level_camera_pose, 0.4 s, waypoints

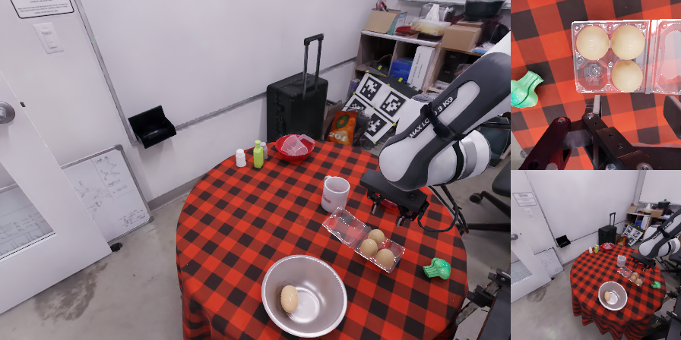R 333 582 499, 0 100 0, -69 1 72, 62. Camera 719, -3 63 78, 100 4 0
R583645375500600500431501572062

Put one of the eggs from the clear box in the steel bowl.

R583647376500600500430500572062
